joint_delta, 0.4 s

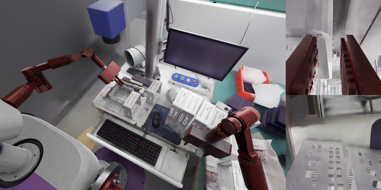R joints 153 -32 -120 -115 94 128 -124, 321 -418 126, -1 2 -100, 7 100 2, 92. L joints 24 57 -22 -77 -107 65 -123, 565 170 60, 0 -73 -68, 100 0 -1, 12. Camera 75 -249 789, 52 25 -81, 44 -90 0

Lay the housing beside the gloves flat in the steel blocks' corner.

L476490503468510514457511
